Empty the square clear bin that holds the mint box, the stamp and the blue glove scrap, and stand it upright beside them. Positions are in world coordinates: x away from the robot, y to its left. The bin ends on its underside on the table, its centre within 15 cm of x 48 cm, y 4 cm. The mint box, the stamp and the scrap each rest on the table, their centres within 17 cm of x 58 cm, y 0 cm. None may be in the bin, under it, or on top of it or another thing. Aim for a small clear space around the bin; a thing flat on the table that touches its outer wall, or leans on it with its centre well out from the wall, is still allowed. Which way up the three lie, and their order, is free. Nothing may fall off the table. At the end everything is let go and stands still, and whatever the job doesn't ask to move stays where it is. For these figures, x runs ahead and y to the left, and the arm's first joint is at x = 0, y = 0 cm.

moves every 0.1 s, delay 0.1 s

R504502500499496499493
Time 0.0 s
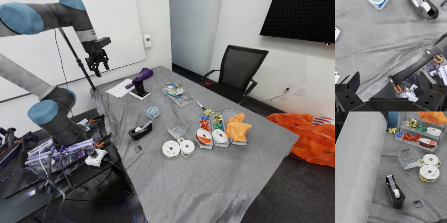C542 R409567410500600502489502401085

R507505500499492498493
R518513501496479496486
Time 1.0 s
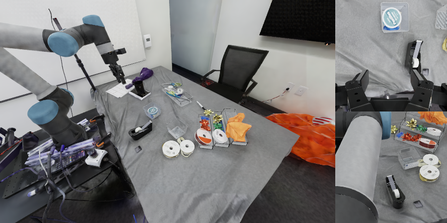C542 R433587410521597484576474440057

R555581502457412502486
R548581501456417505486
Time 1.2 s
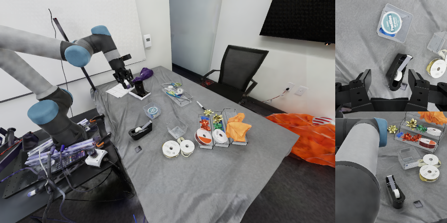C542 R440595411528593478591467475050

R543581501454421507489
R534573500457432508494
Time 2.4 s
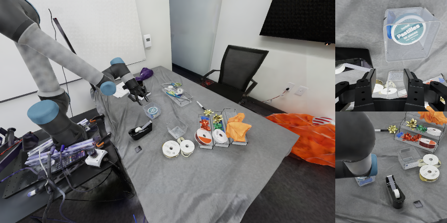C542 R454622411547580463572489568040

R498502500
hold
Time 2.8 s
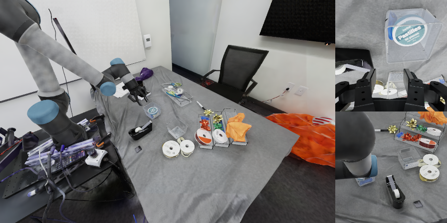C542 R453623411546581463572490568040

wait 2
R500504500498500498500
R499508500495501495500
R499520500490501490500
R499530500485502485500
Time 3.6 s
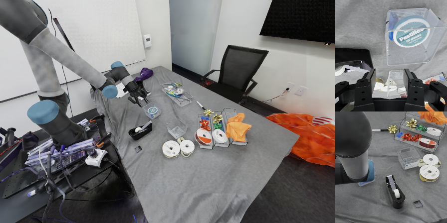C542 R453628411552573456572490569040

R503535496482502482500
R504531496484502484500
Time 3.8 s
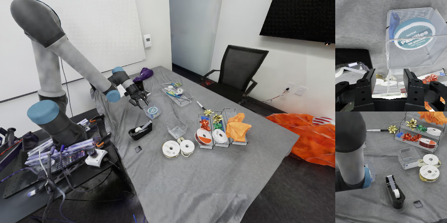C542 R454633411557564450572490569040

R504524496489501488460
R504518497492501492460
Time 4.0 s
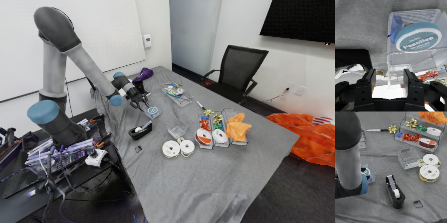C542 R454636410561557445572490569040

R503511498496500495460
R502506499498500498490
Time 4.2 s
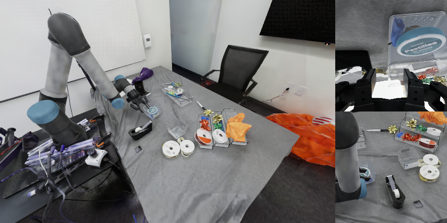C542 R454638410562554443571490569032

R502503499499500499468
R502501500499500499481
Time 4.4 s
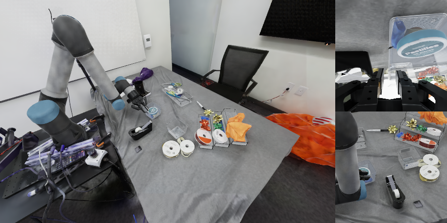C542 R454639410563553443571490569005

R501500500499500500495
hold
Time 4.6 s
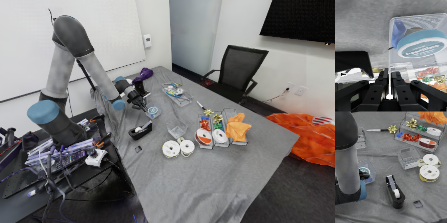C542 R455639410563553443571490569003

R500497500
R500494500
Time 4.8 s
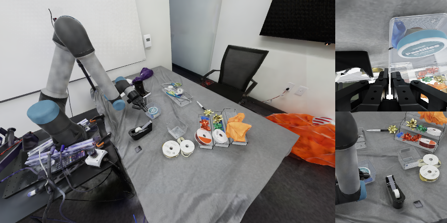C542 R455639410563553443571490569003

R500488500
R500481500
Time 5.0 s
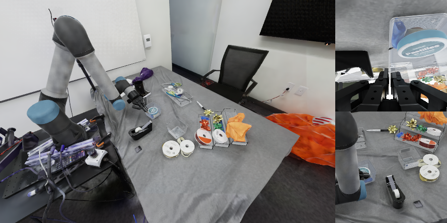C542 R455638410563553443571490569003

R500477500
R500475500
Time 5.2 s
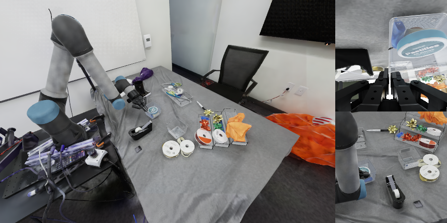C542 R455636410563553443571491570003

R500480500
R500486500
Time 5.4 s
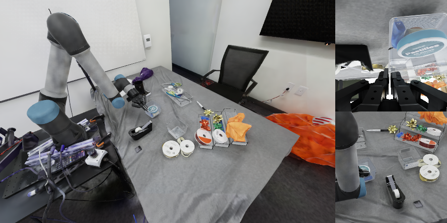C542 R455634410563553443571491570003

R499491499
R499494499
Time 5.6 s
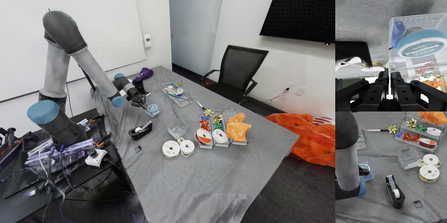C542 R455632410563553443571491570003

R499496499
R499497500
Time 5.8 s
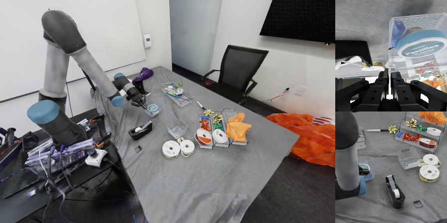C542 R455632410563553443571491570003

R500498500
hold
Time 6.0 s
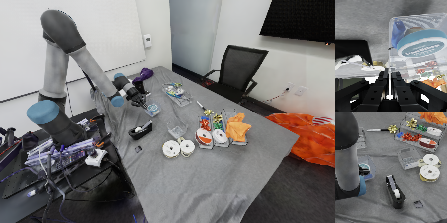C542 R455632410563553443571491570003

hold
hold
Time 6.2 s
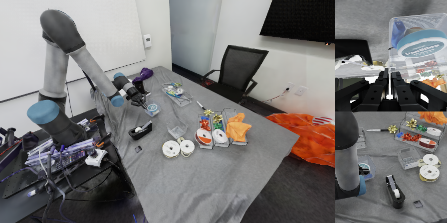C542 R455631410563553443571490570003

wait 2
R501494502501500502497
R501488504503499504497
R504479510505498510497
R506471515507497516497
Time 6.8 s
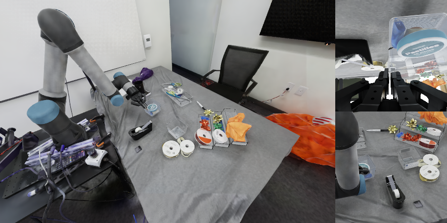C542 R455630410562555444571491570003

R510470522511496526497
R513471527513494534497
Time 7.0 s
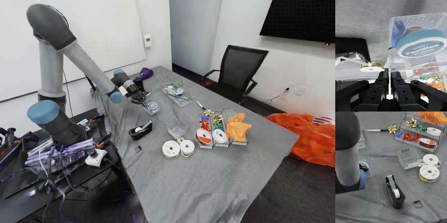C542 R456627412558561447571494570003

R516474530516493543497
R518477532518493550497
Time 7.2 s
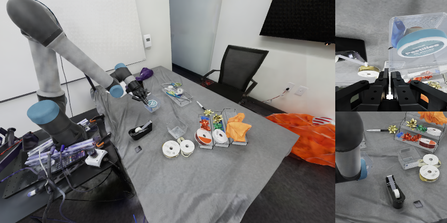C542 R458624416549572452569501572003

R519486532519493554497
R519494532519493557497
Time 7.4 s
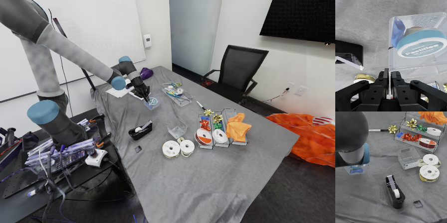C542 R460622420534585459566510574003

R518511529519494559497
R518526525519495560497
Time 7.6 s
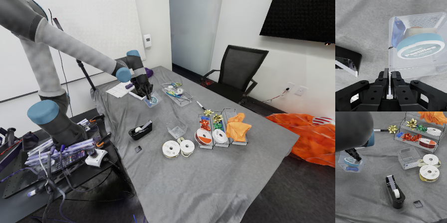C542 R463622423514593467560519577003

R517538519518497560497
R516545513518498560497
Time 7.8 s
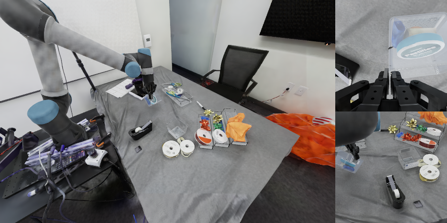C542 R465625426490596474553527580003

R515544501527496551497
R514540490536495543497
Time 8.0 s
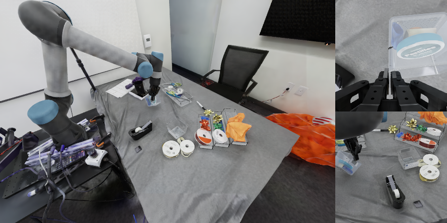C542 R467631428467593481545533583003

R513538483544497534497
R513536480548499528497
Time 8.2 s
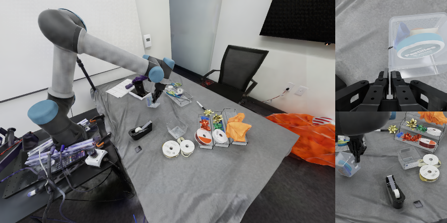C542 R468636426451587495538527589003

R511528484540501521497
R509519490529501515497
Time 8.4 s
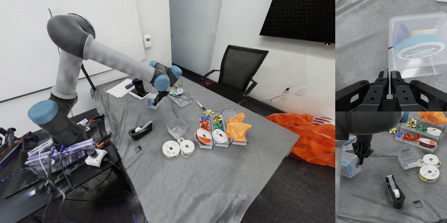C542 R470640424442581512536513592003

R505512495517501507497
R501507499509501500497
